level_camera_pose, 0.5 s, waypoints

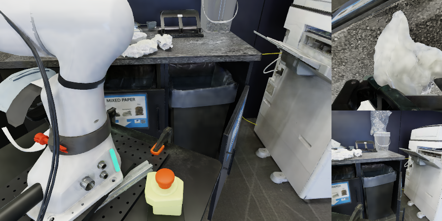R -347 271 1004, 11 95 30, -93 0 36, 75. Camera 339, 0 56 83, 100 0 0
R413568501511595530407500536075

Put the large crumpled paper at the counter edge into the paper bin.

R448560475499597525406491532036
